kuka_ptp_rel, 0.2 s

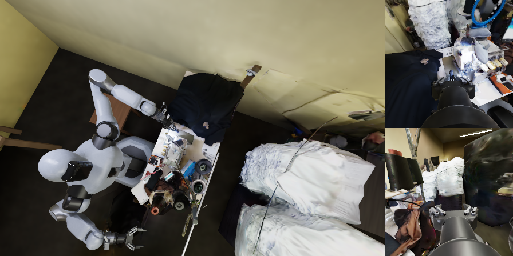R joints -98 62 72 134 41 -36 -28, 413 -331 242, 92 26 -29, 26 -97 -2, 90. L joints 149 -38 -97 -131 -65 31 9, 323 401 133, 65 -17 -74, -26 -96 -1, 15. Camera 532 215 1549, -7 17 -98, 94 35 0

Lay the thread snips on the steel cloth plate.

L: PTP_REL {A1 2.28, A2 1.66, A3 0.61, A4 -0.16, A5 -0.94, A6 -2.27, A7 -2.53}
L: GRIP(0.0)
